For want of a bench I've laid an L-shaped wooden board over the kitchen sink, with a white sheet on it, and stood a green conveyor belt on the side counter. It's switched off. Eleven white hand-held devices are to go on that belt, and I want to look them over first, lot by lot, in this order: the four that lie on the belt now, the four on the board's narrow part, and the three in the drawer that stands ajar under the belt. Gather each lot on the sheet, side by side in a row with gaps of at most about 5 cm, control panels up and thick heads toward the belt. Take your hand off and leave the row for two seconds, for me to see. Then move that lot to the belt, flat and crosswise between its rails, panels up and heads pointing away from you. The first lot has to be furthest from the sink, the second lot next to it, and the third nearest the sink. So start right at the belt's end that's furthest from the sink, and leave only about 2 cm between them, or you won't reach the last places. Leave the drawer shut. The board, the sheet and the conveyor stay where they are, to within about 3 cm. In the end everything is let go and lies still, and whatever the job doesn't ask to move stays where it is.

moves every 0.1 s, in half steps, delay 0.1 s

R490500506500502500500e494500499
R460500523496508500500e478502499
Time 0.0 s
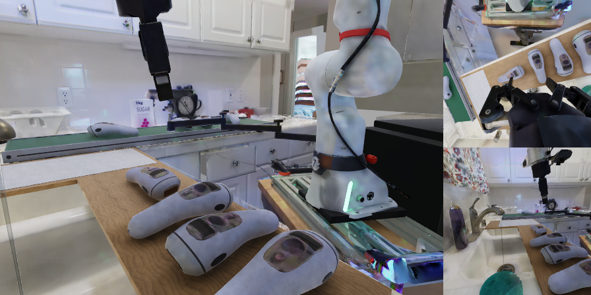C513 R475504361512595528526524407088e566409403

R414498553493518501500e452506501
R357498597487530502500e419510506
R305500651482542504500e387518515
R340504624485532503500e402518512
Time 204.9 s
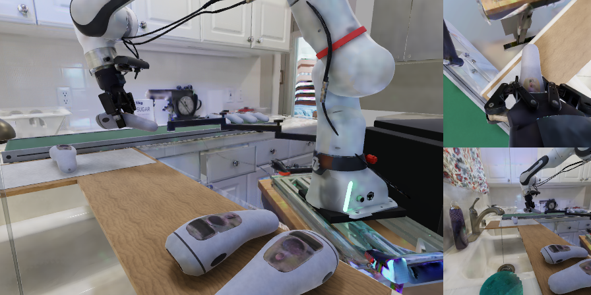C513 R428529448531595491477498403062e517431418

R479496543499562493490
R479498543499562493490
R480504541499562493490
R481510540499564493490
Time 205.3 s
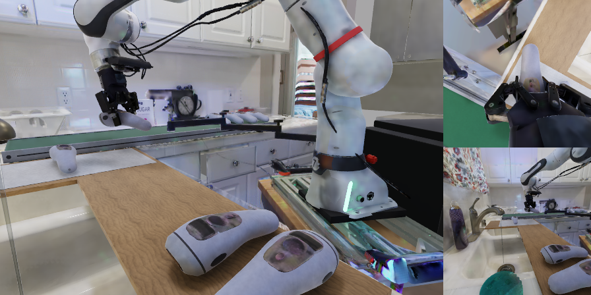C513 R424529455526595482450497413062e514434422

R485520535499562493490
R487526532499562493490
R491542525499552493490
R491556520500544496490
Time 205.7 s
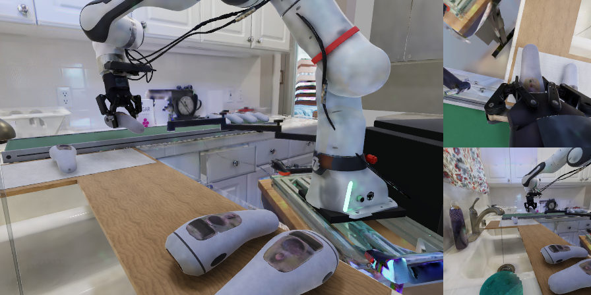C513 R422532460522594474428497430062e511438425

R495568509500530496490
R502568501500520496490
R507562495500514496490
R509546491499510497490
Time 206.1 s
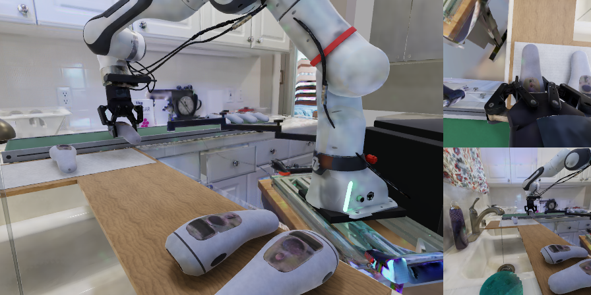C513 R421542462520594473422498437062e509441427

R510536490499510497490
R509526487499508497490
R510522485499508497490
R510522485501506498490
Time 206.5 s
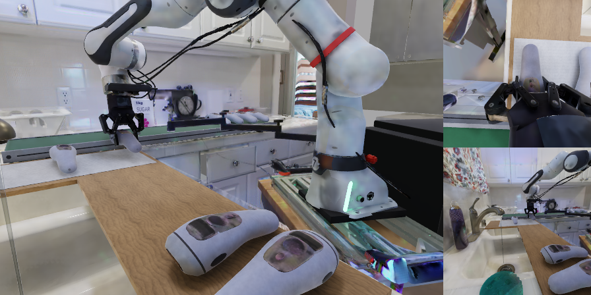C513 R421547462520594472422498438062e508443427

R509520487501506498490
R511520488499506497490
R511520488499506497490
R511518488499506497490
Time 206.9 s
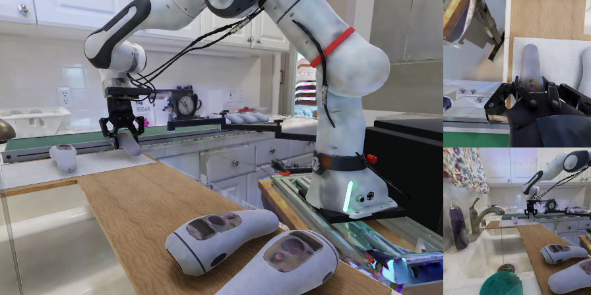C513 R421550461520594473422499438062e507443426

R510512490498506499490
R510508490498506499490
R509504491498506499490
R509502491499506497490
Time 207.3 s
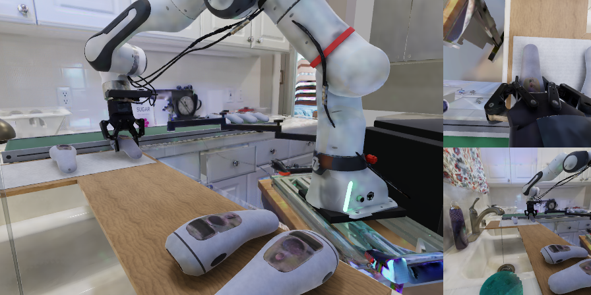C513 R421551461520594473421498438062e507443426

R509500491499506497514
R509500491499506497514
R509500491499506497514
R509500491498504499508
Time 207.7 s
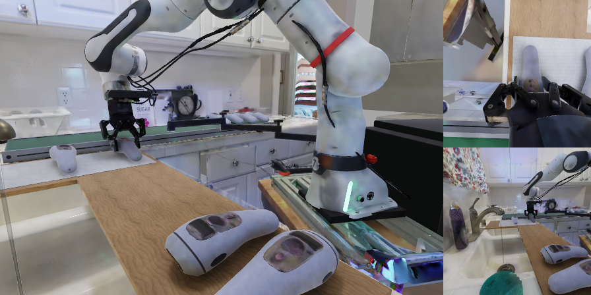C513 R422551460520594472421499439076e507443426

R508500493
R507498495
R504496497
hold
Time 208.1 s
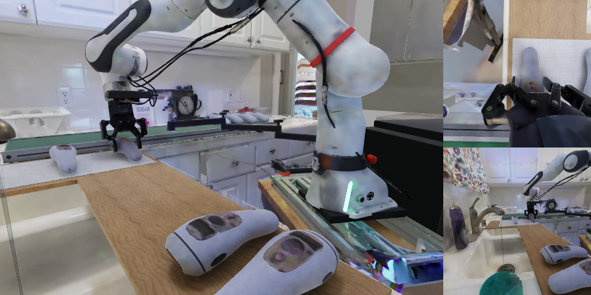C513 R423551459520594472420499440076e508443426

hold
hold
hold
R499504502
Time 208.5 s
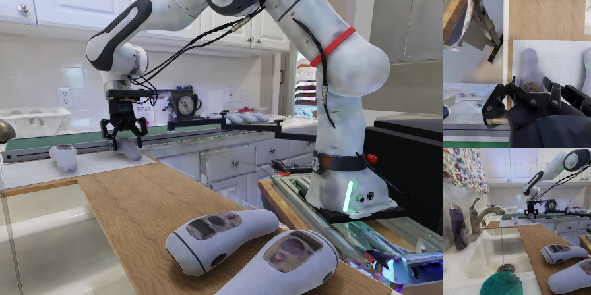C513 R423551459519594471420498440076e508442426

R499502502
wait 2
R497488505
R496474507
R493450512
R491430516
R493414517
R495408518
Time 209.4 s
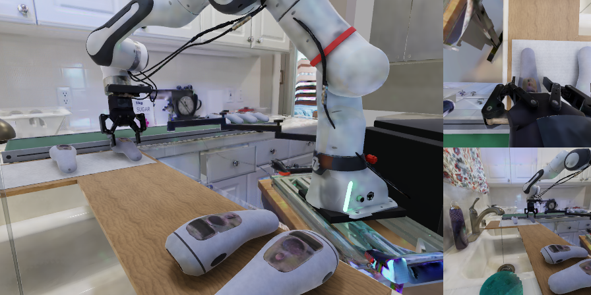C513 R421544460517594471420496441076e509441427

R500432516503500495500
R505460512504498493500
R509484509505498491500
R511496506503498490500
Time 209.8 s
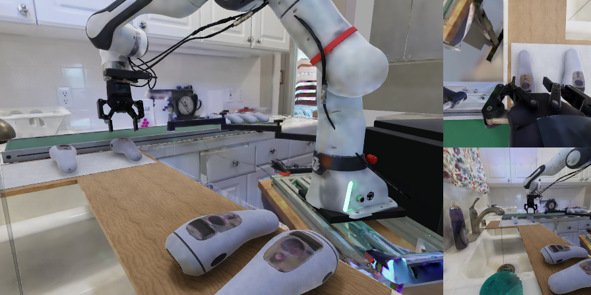C513 R420536462516594470419495441076e511439427

R510500508503498490500
R508500507502498492500
R505500507504498493500
R501502507
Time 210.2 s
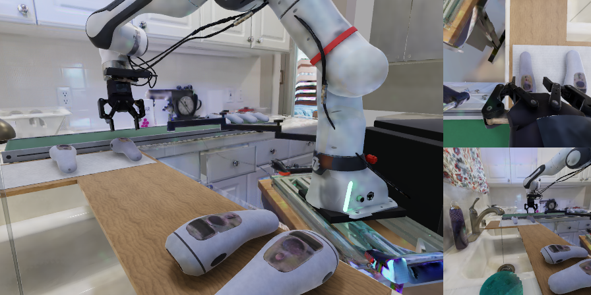C513 R421535462518594470420497441076e511439427

R497504505
R496506503
R497504501
hold
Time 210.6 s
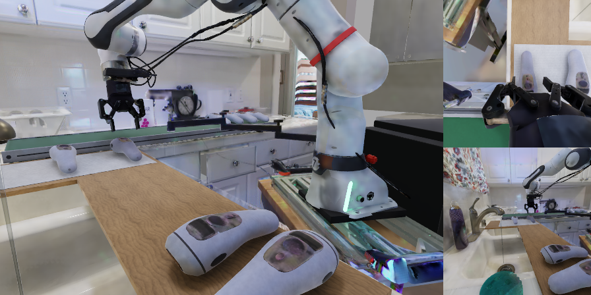C513 R421536463520594472420499440076e510440428

hold
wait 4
R500498484499498502500e503494495
R493498442497488501500e504488480
R489500375497476501500e507480454
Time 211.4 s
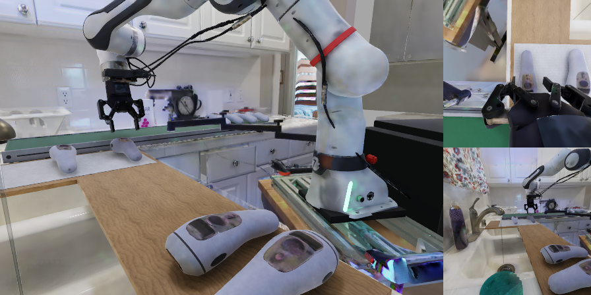C513 R420536462520594472420500440076e509440425

R490500298496460500500e515468426
R506498225496444500500e528452399
R515496282497454501500e530454421
R540494253498446504500e547444411
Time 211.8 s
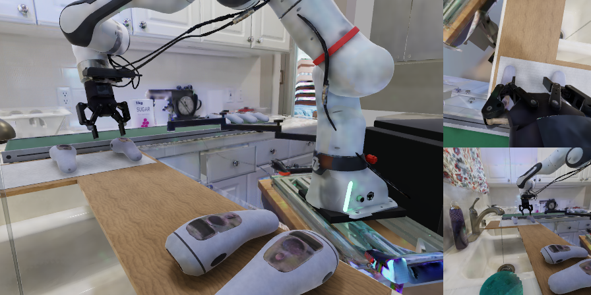C513 R417537429528593476435500424076e510439416

R572494224497436505500e565436408
R567496292495450504500e559444434
R602498248497438505500e575438422
R643498220497426505500e593434419
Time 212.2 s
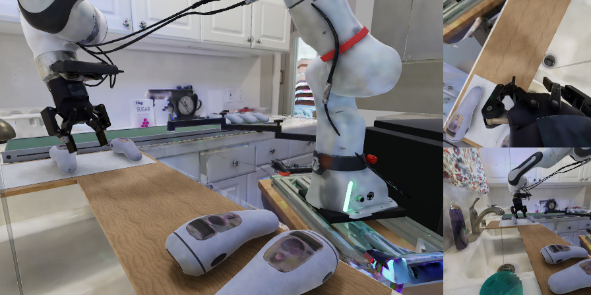C513 R425536391535592484458500409076e515433401

R622500291494440506500e579444443
R663498266496428507500e596440441
R704498267496420507500e610438449
R663498336494438506500e590448470
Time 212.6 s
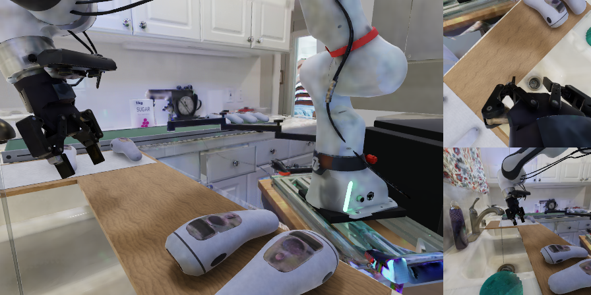C513 R446536352539592497492500400076e525428390

R698498331496430507500e602446472
R721498348495424509500e610446483
R748500356495418509500e617446491
R688500403495438509500e592456503
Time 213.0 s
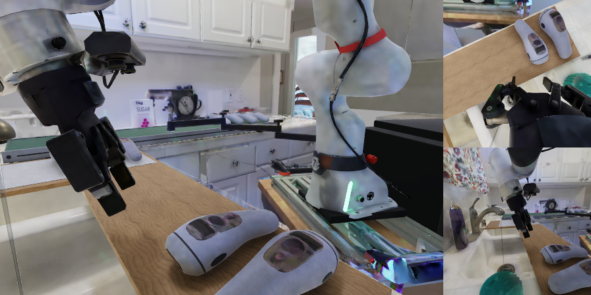C513 R472536327538592509523500403076e536423383

R681498428493440508500e587458512
R657500456493448508500e575464521
R639500472492452507500e566468525
R608502482493462505500e553474524
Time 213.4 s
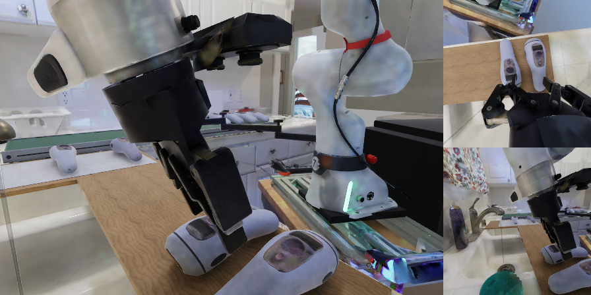C513 R503536311531593521553502415076e548419381

R564500496493474505500e535480524
R526500507493486505500
R503500511492492502500
R497502510492494502500
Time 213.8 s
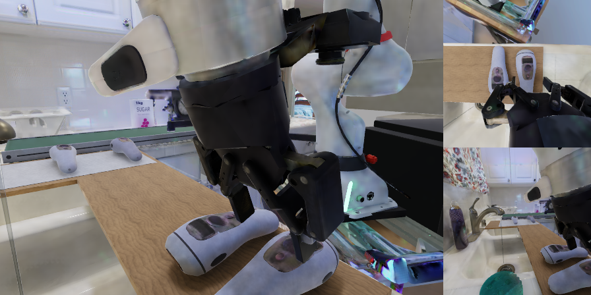C513 R512536309529593524560502420076e552417382

R498502508492494502500
R499502506492494502500
R502500508495496502500
R503498506
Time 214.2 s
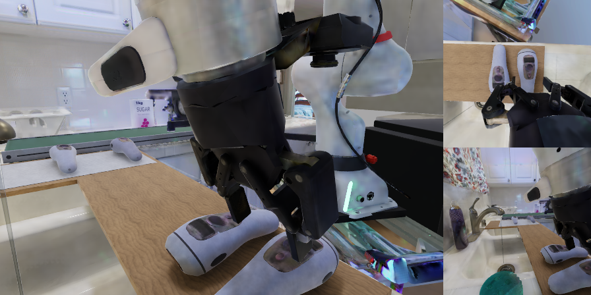C513 R511536310528593522561501421076e552417382

R504498502
hold
hold
hold
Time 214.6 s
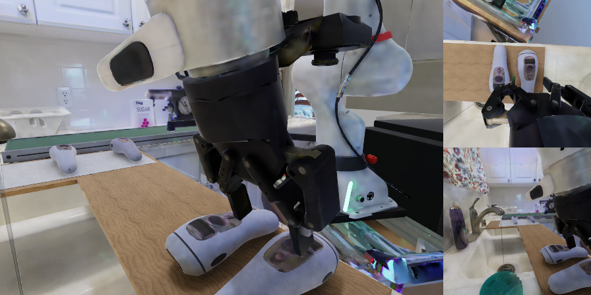C513 R512536311527594521562500421076e553416384

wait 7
R504522497500498500500
R508542498500494500500
R512562502
R515572506
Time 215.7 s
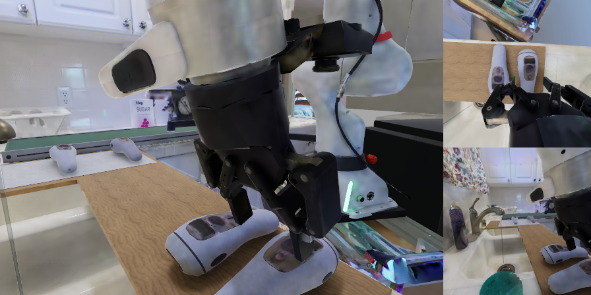C513 R512538310527594521562500422076e553416383

R514572508
R511566509
R511550506
R509536505
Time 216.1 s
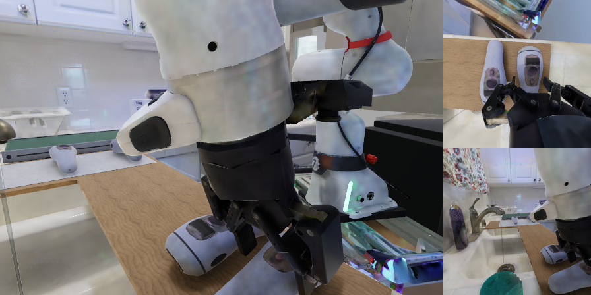C513 R514550312527594522563500422076e551418380

R506520501
R504508500
R503502499
hold
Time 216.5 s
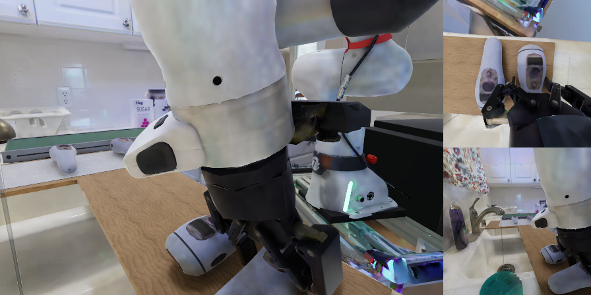C513 R514552312527594522563500423076e550419379

R503502499500500500460
R503502499500500500460
R503502499500500500460
R503502499500500500460
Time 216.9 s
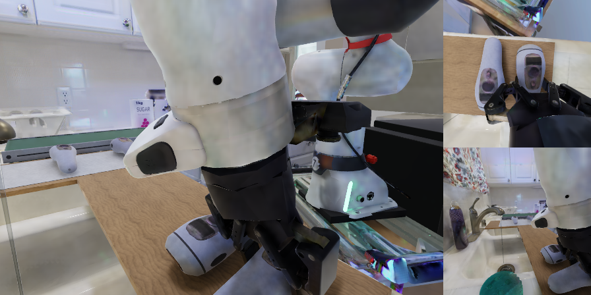C513 R514552312527594522563500423061e550419379

R503502499500500500460
R503502499500500500460
R503502499500500500460
hold
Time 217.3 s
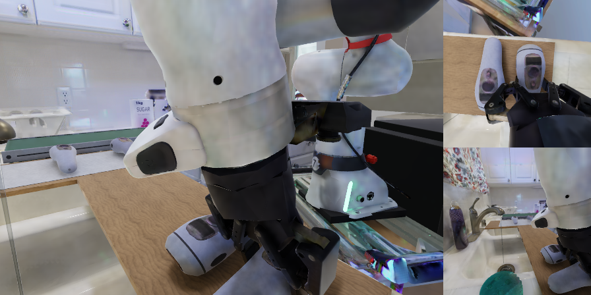C513 R514552312526594522563500423061e550419379

hold
hold
hold
R501488498
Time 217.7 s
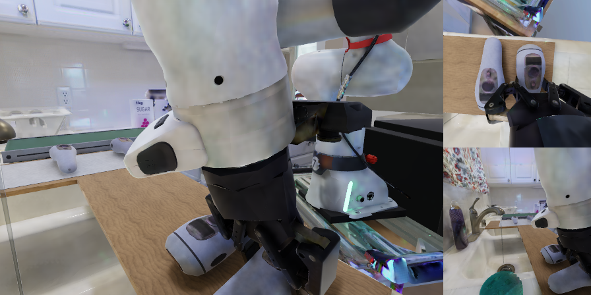C513 R514552312526594522563501423061e551419379

R497474496
R483432502
R468388508500498500490
R470390509
R474406511
R484438512
R491462516
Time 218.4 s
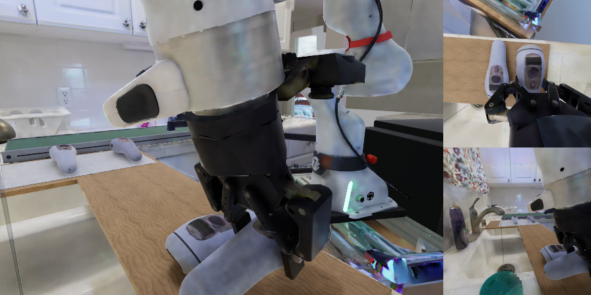C513 R511541311526594521564499423061e552417382

R492474514
R492476514
R491476511
R492478507
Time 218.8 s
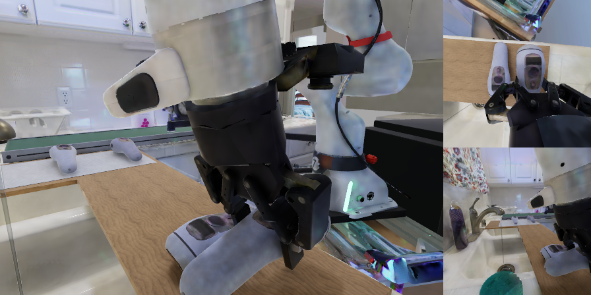C513 R511540312526594523564501423061e553416383

R494484503
R497492501
hold
R504504497
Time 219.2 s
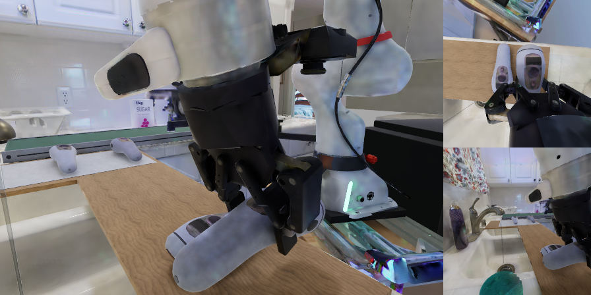C513 R510538313526594522564501423061e553416384

R504506497
R504506497
R503506499
R500506500
R499506502
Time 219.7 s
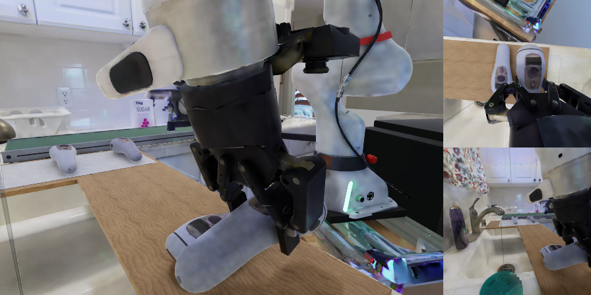C513 R510537313526594523564501423061e553416384

R499506502
R500504500
R500504500
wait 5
R480490519498492499490
R462480541498486499490
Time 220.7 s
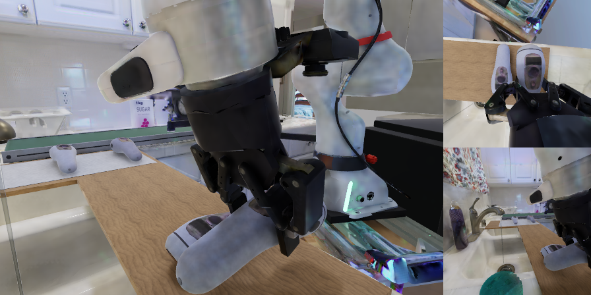C513 R510538313526594523564501424061e553416384

R450470557498482499490
R444470572498480499490
R447470583500478500490
R454476584500476500490
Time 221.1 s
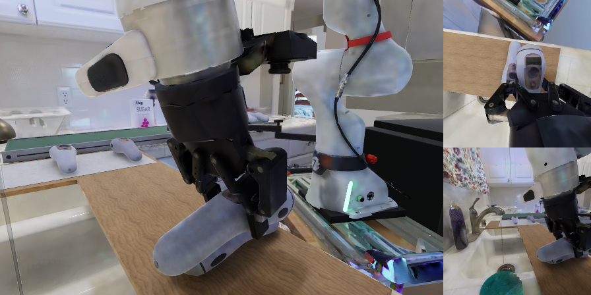C513 R501537321523594525571501430061e552415386

R458480589501476498490
R460482590499476497490
R459484587499476497490
R458484589498476499490
